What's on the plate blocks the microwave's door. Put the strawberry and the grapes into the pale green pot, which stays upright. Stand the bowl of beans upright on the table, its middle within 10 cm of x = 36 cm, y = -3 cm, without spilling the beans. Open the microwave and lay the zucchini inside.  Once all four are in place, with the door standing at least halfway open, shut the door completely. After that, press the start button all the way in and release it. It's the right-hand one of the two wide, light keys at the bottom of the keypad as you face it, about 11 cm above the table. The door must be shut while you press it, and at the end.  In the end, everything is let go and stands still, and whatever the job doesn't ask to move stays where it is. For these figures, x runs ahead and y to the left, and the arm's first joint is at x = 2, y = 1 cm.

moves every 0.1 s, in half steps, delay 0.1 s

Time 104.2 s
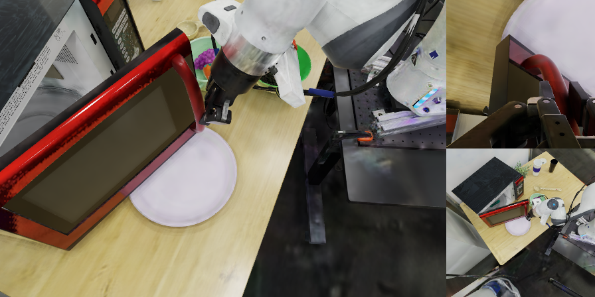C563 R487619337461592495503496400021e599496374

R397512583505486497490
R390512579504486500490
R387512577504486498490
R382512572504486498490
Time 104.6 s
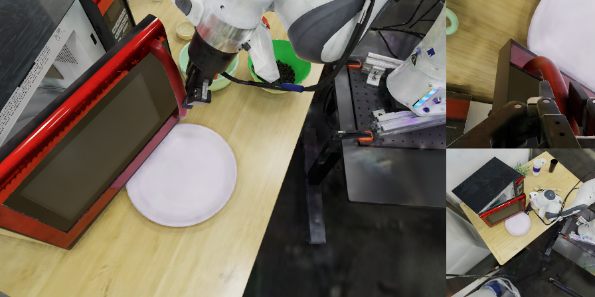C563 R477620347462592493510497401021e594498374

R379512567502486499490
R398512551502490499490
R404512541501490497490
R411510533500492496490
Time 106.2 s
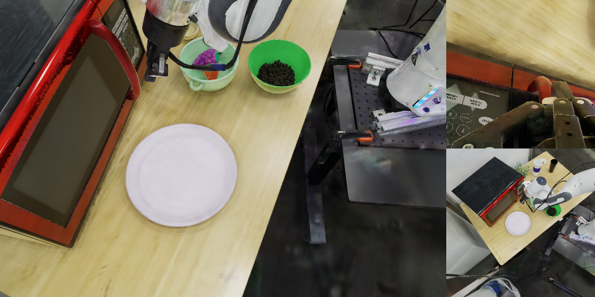C563 R459623362463593492517499402000e581504376

R483488493
R480488492
R480490492
R480490492
R481492494
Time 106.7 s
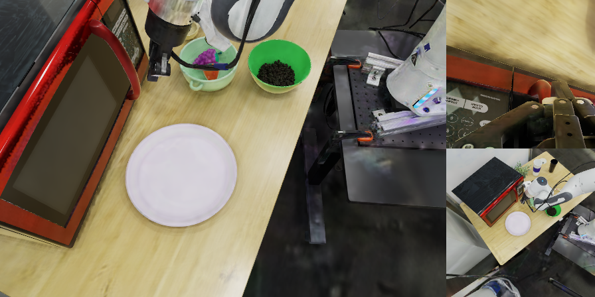C563 R460622361463593492517499402000e582504376

R480492497
R483496498
R487500500
R491506500
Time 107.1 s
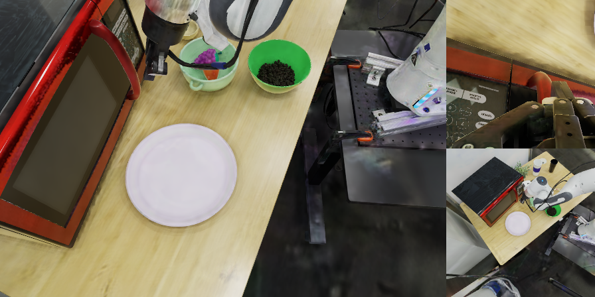C563 R458621361462592492517499402000e582504376

R496508500
R496510500
R497508499
R497506499
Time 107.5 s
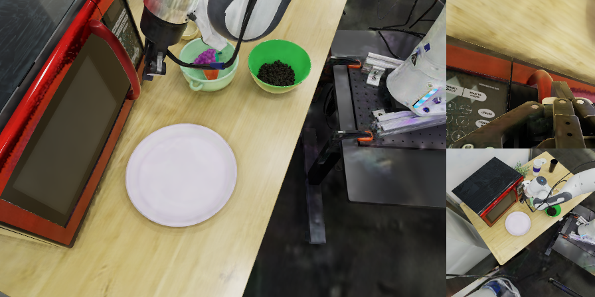C563 R458621361462592492518499402000e581504376

hold
hold
hold
hold
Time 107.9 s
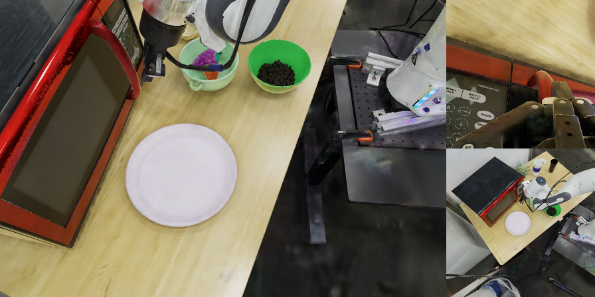C563 R457622361462592492518499402000e580504375

hold
R503502514498504505540
R502504526499508512540
R504510547498514522538
R509518565495520530529
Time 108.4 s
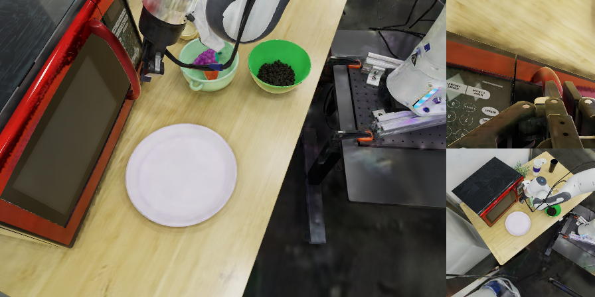C563 R456621362459591493516500401015e580505376

R513524572494524532520
R515524576494524532511
R506520564495520525500
R495516552495516521500
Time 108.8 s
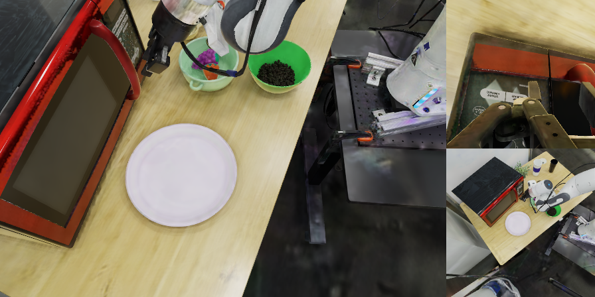C563 R455625373443582497504500400040e578506378

R481510537498510513500
R470506525497506508500
R475502513498504505500
R471500508498502505500
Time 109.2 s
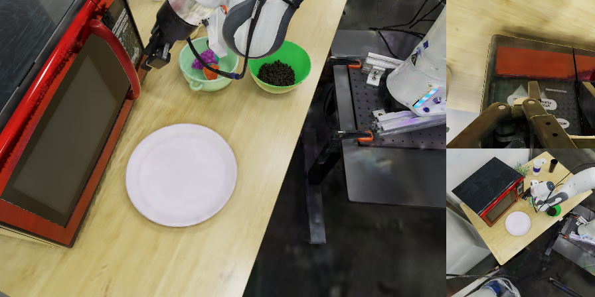C563 R453626378440580499501499400040e575508380

R471502508
R472502510
R472502510
R473502509
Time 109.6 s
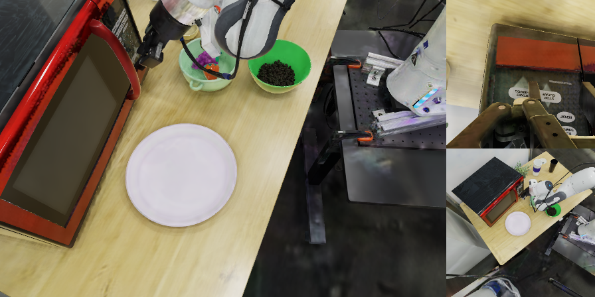C563 R449626378439579499501499400040e573510380

R476504510
R480504510
R500500500
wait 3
R507502501
R513504500
R520504499
R522508504499502498500
R523512506
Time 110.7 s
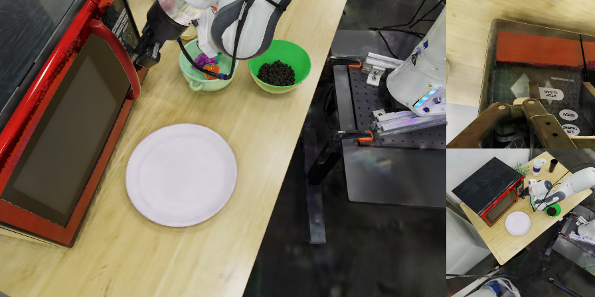C563 R448626378438579499501499400040e572510380

R523514510499504498500
R522512511
R517508511
R514504509
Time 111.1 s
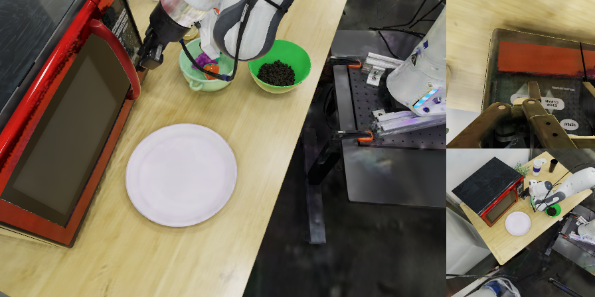C563 R450628379440580499500499400040e572510380

R513502507
R513502507
R513502507
R512500505
R509500504
